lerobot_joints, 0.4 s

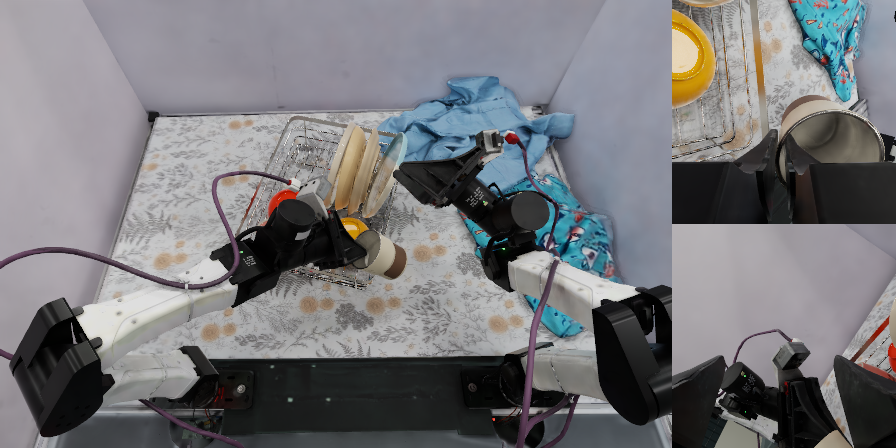R joints 18 74 29 69 -32 79, 296 -83 319, 58 74 34, 52 -1 -86, 91. L joints -49 71 44 -2 5 -50, 222 -6 174, 52 -70 -48, -26 -67 70, 6. Camera -128 22 849, 52 2 -86, 0 -100 -2
{"right_j1.pos": 17.8, "right_j2.pos": 74.5, "right_j3.pos": 29.2, "right_j4.pos": 69.0, "right_j5.pos": -31.9, "right_j6.pos": 79.2, "right_grip.pos": 99, "left_j1.pos": -48.7, "left_j2.pos": 71.0, "left_j3.pos": 43.7, "left_j4.pos": -1.9, "left_j5.pos": 5.3, "left_j6.pos": -50.3, "left_grip.pos": 6}

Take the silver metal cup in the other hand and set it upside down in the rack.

{"right_j1.pos": 18.1, "right_j2.pos": 74.2, "right_j3.pos": 27.8, "right_j4.pos": 69.6, "right_j5.pos": -31.7, "right_j6.pos": 80.3, "right_grip.pos": 100, "left_j1.pos": -36.0, "left_j2.pos": 66.0, "left_j3.pos": 37.7, "left_j4.pos": 18.7, "left_j5.pos": 21.7, "left_j6.pos": -62.0, "left_grip.pos": 0}
